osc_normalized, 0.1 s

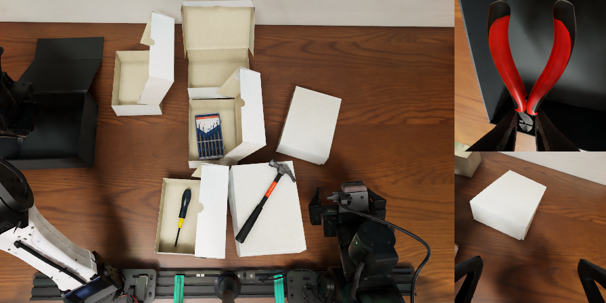R 203 -261 137, 88 -8 -47, 7 -95 29, 90. L 337 486 107, -6 22 -97, 6 -97 -22, 15. Camera 66 13 790, 33 -3 -94, 1 -100 3

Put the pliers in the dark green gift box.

[0.000, 0.000, 0.000, 0.000, 0.000, 0.000, -1.00, -0.004, -0.001, -0.100, -0.003, 0.006, 0.002, 1.00]
